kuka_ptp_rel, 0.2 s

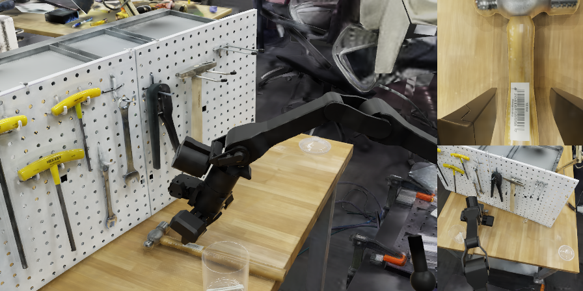R joints 29 152 124 -37 0 22, 521 293 43, 37 20 -90, 15 -98 -16, 37. Camera 13 972 731, 47 -73 -49, -84 -54 0

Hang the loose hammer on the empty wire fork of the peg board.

PTP_REL {A1 -0.04, A2 3.26, A3 2.36, A4 1.22, A5 0.16, A6 -0.01}
GRIP(36.0)
